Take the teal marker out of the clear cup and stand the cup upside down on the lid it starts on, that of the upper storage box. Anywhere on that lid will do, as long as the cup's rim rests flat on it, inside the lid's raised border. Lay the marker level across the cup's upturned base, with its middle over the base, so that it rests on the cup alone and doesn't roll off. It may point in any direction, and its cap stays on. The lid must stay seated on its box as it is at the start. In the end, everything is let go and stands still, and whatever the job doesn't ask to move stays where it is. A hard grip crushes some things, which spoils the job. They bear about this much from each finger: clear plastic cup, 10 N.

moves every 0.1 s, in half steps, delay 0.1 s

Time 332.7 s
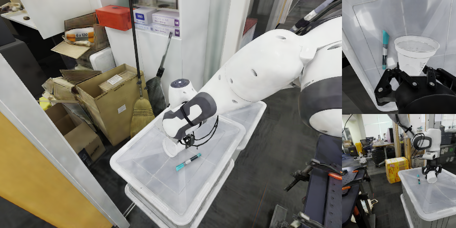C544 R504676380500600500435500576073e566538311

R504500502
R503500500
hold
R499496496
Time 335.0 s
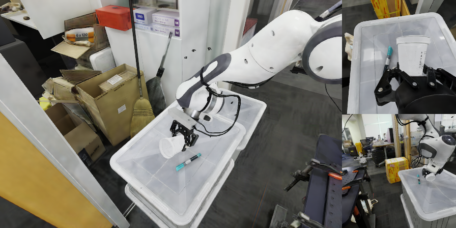C544 R498674374458582461433501574073e584540336

R480512488473504530500
R482512491481504521500
R486514496487506513500
R487514497494506505500
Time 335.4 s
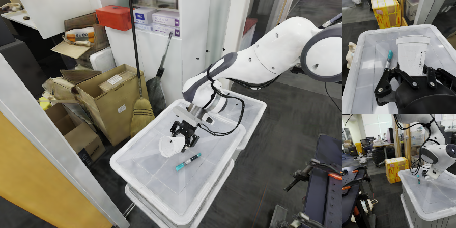C544 R496674372448570452432500574073e589545341

R491514495
R493514495
R496516495
R499516496
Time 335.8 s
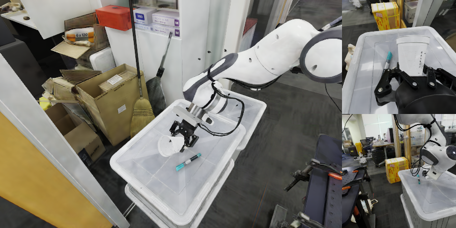C544 R495674372446568451433500575073e590547342

R500514497
R503512500
R505510503
R507508505
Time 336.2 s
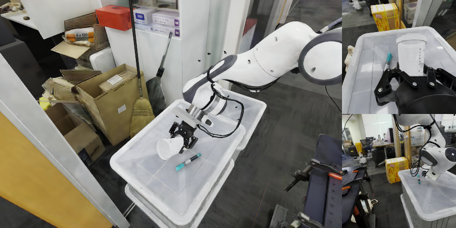C544 R494675371445567451434501575073e589548341

R505504506
R501498504
R497496503
R497494500
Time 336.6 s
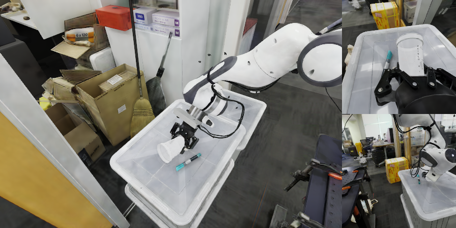C544 R495676372445568452434501575073e589549341

R499494498
R500496500
R502496499
R503496500
R502496499
R502496499
R502496499
R508480509511496488500
R514466517522494476500
